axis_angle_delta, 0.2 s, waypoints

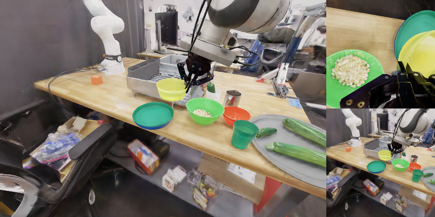R 647 190 171, 20 19 -96, 71 65 28, 3. Camera 263 485 390, 75 -38 -54, -45 -89 1

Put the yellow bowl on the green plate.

position: 4.0 3.6 -4.0; rotation: 0.22 0.11 -0.97 0.5; gripper: 0.0
